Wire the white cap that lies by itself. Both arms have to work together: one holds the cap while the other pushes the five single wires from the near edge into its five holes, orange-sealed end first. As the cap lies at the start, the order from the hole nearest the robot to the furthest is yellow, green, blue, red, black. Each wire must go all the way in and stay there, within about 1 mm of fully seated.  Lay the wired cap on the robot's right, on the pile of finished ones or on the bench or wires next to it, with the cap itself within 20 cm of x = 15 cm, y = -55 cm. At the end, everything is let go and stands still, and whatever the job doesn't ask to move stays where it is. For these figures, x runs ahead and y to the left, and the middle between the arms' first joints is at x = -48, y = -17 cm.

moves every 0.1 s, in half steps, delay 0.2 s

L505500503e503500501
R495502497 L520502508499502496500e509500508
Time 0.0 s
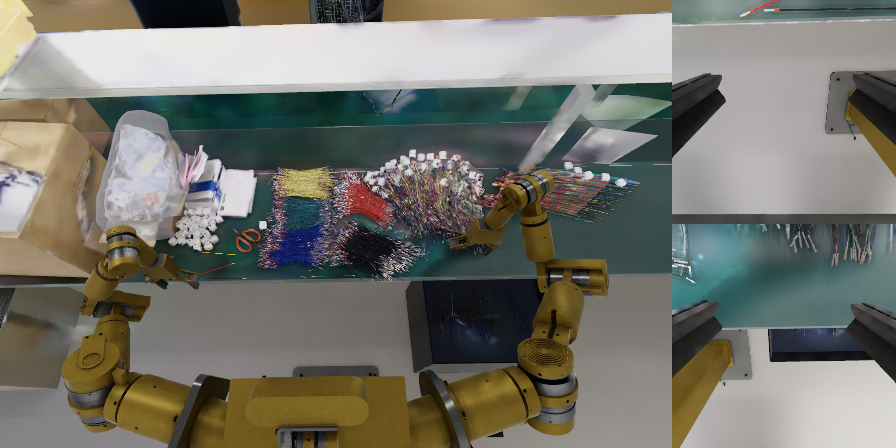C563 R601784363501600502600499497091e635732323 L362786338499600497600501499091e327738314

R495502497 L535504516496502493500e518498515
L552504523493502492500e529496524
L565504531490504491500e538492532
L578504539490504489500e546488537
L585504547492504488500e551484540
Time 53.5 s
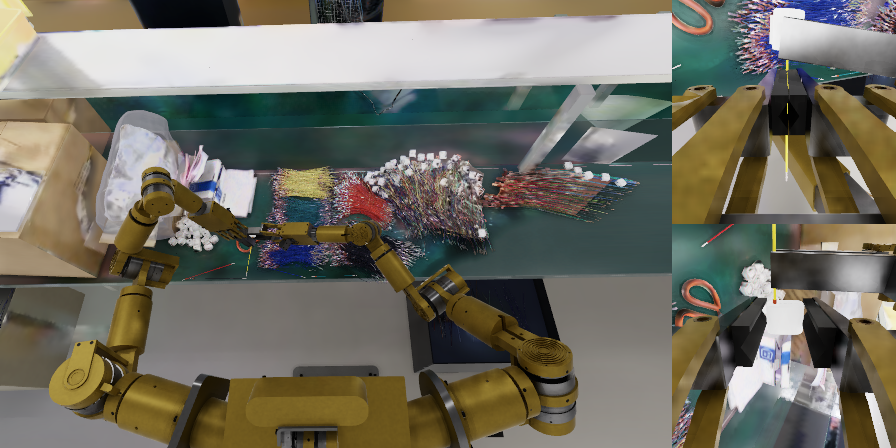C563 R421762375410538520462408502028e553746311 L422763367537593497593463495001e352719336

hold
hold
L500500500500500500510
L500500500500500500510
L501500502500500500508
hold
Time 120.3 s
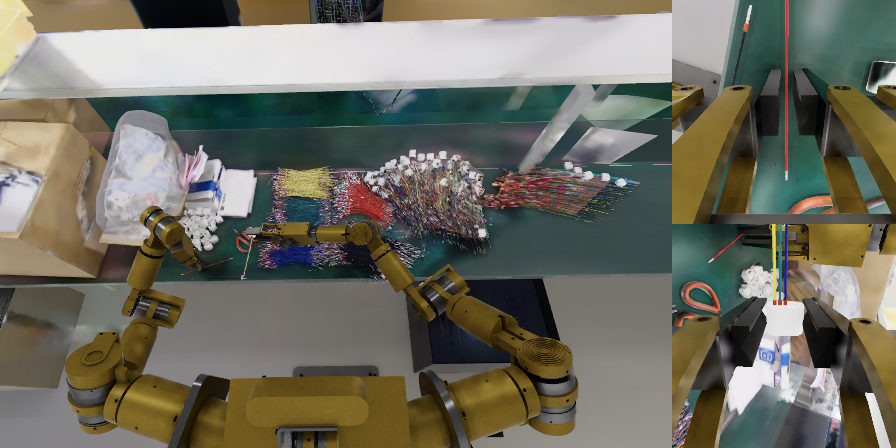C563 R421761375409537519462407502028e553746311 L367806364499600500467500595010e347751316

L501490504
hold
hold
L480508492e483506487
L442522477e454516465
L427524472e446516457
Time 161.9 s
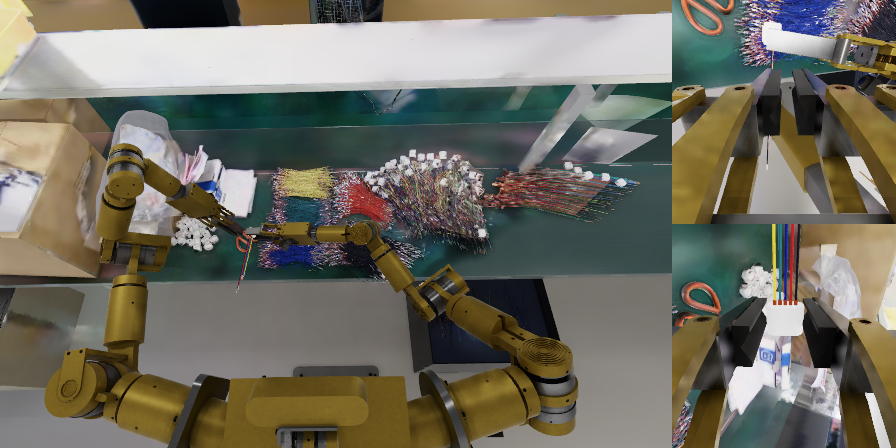C563 R421761375409537519462407502028e554746311 L417740367537593498593463497008e353703339

R539522508487504492490e518498517
R552528510484504489490e526498521
R566538514478506486490e532496525
R580540518476508485490e539496527
R595548519474512479490e544494530
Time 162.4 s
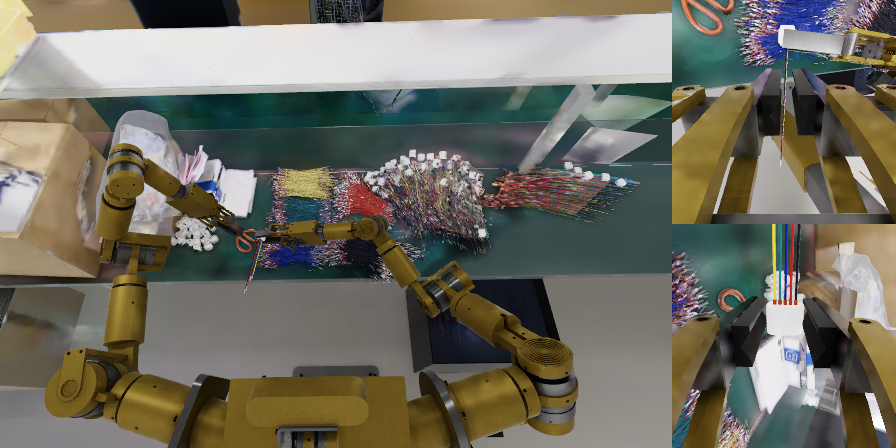C563 R430767374413546515456412515028e558746314 L417740367537593498593463497008e353703339

R609548523471516476490e549492532
R624548524470520474490e553490533
R637546526470524472490e560490533
R649544524470528472490e561486532
R660540524469534470490e565484531
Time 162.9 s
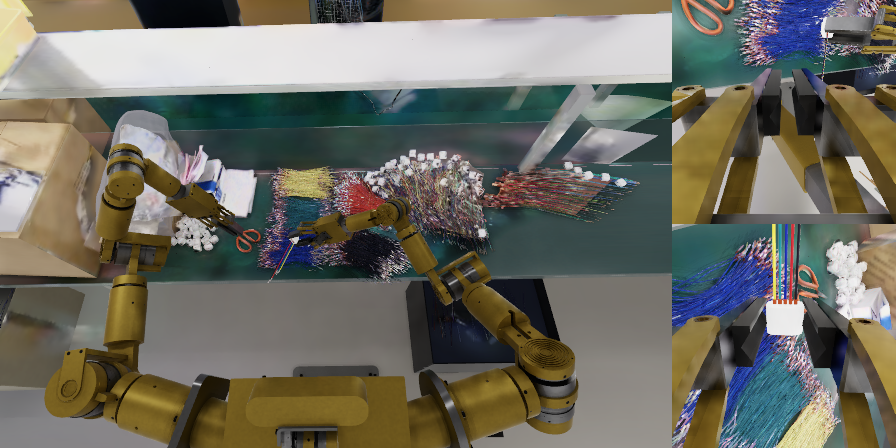C563 R457780378426566511444431546028e569744322 L417740367537593498593463497008e353703339

R672536522468538468490e565480529
R678526521470542468490e565476529
R680518515474546467490e565474525
R683510510476548466490e565474523
R683502504477550468490e563472519
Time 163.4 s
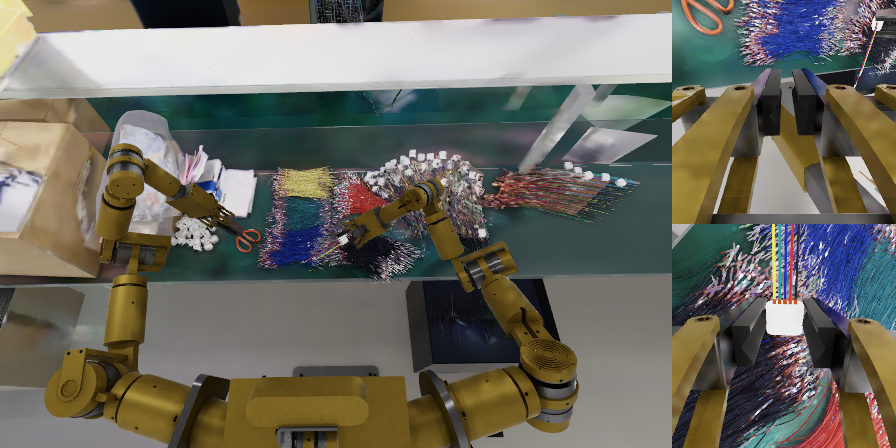C563 R500790381451587508453466581028e585739329 L417740367537593498593463497008e353703339

R677492500481552468490e562472515
R669486494484552470490e559472512
R659482489487550473490e556474509
R647478485489546474490e553476506
R631474481490542476490e546476506
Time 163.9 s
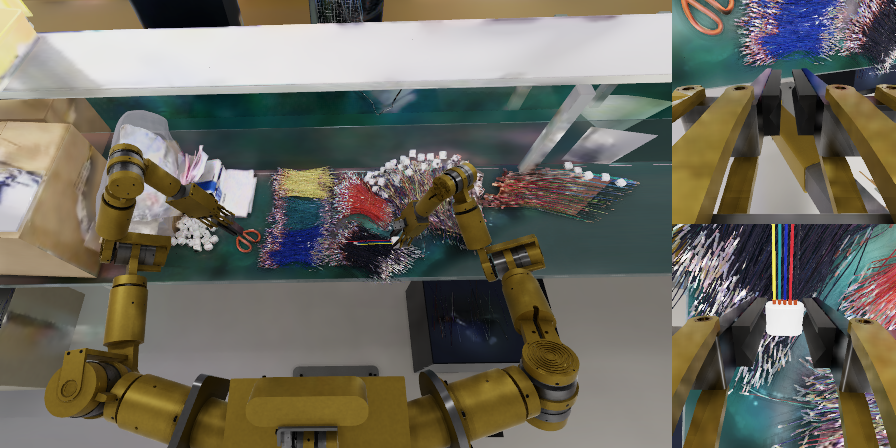C563 R545789378482598504492494599028e600733333 L417740367537593498593463497008e353703339

R614474481493540479490e541478503
R595476481496534482490e536482501
R575480483497528486490e530486501
R553484489497520491490e521488499
R531490492498510494490e513494500
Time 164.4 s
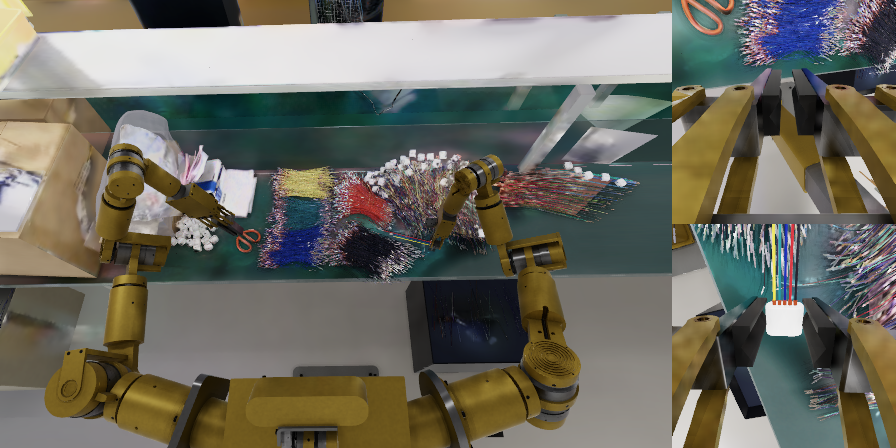C563 R575783373502600499528500596028e611728334 L417740367537593498593463497008e353703339

R512496498e506498500
hold
hold
hold
hold
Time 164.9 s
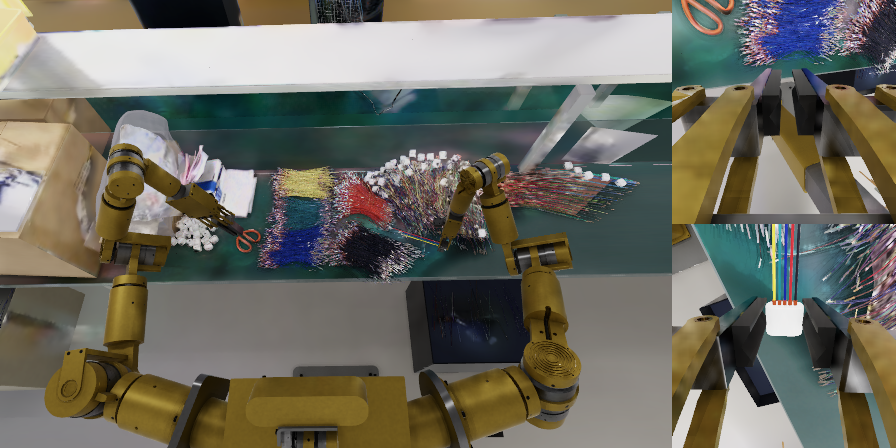C563 R581782371505600498534500594028e613727334 L417740367537593498593463497008e353703339

R497524511e501510496
R494582534501502502490e497532486
R499630540e497550478
R508616523497500499490e497542480
R507556502e497520491
R501514497
hold
